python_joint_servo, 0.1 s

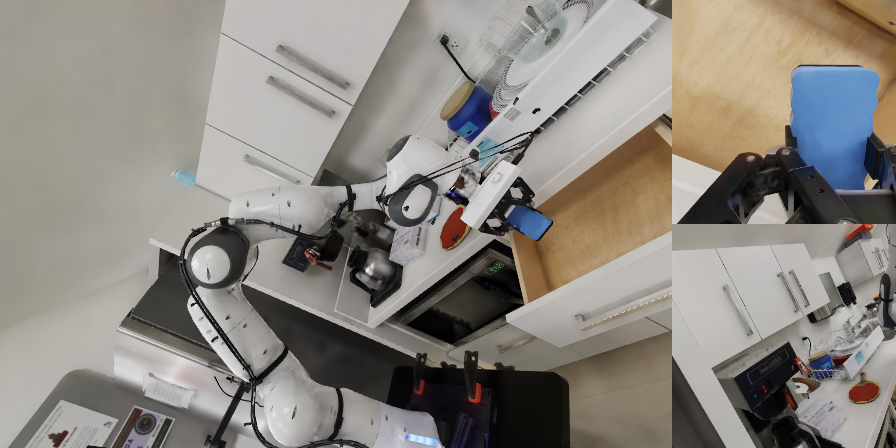R joints -17 26 -14 -123 14 148 -86, 480 -299 34, 1 2 -100, -68 74 1, 48. Camera -6 -773 529, 48 86 -16, 31 -34 -89
arm.servo_j([-0.303, 0.459, -0.251, -2.148, 0.246, 2.592, -1.495])
arm.gripper.move(0.048)

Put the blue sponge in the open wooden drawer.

arm.servo_j([-0.298, 0.640, -0.247, -2.089, 0.355, 2.709, -1.306])
arm.gripper.move(0.008)
